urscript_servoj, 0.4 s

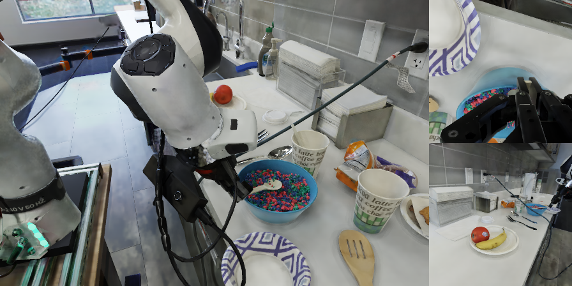R joints -12 -8 -7 -157 54 159 -94, 418 -133 88, 37 19 -91, -40 92 2, 9. Camera 299 -531 485, 16 82 -55, 97 -22 -4
servoj([-0.2132, -0.1426, -0.1276, -2.7445, 0.9461, 2.7774, -1.6348])
rq_move(229)

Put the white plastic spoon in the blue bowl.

servoj([-0.2044, -0.1070, -0.1326, -2.7011, 0.9789, 2.7871, -1.6762])
rq_move(255)
